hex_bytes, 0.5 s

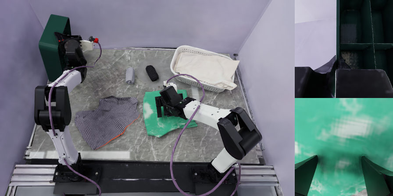R 132 915 454, -9 83 55, 98 -1 18, 83. L -392 660 710, -47 -5 88, -17 98 -3, 3. Camera 964, 2 87 50, 100 -3 0

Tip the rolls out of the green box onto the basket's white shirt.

7A47FE88F80080080005E801801800800800800FFF
